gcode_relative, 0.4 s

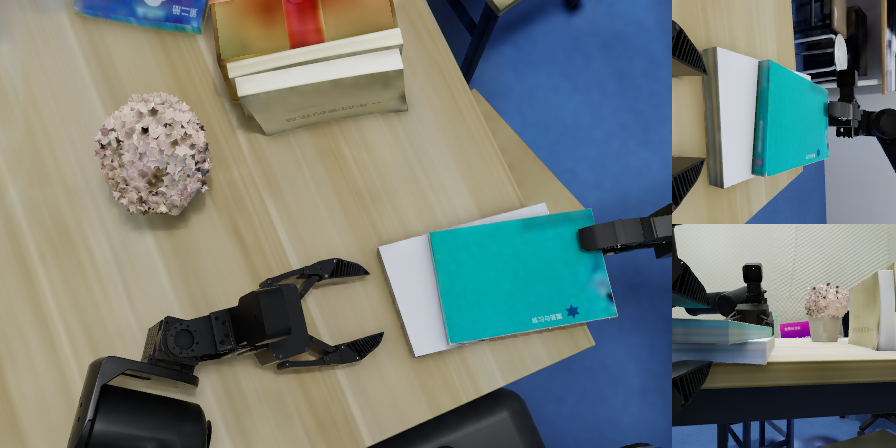R 248 -267 27, 25 97 0, 0 0 -100, 43. L 275 -10 19, -14 -90 -42, -99 16 -1, 67. Camera 216 58 901, 18 -7 -98, -38 -93 0

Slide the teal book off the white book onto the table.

T1 G91 G1 X1.4 Y5.8 Z0.7 A0.2 B0.0 C0.0 S0.0
T2 G91 G1 X0.0 Y0.0 Z0.0 A0.0 B0.0 C0.0 S66.3
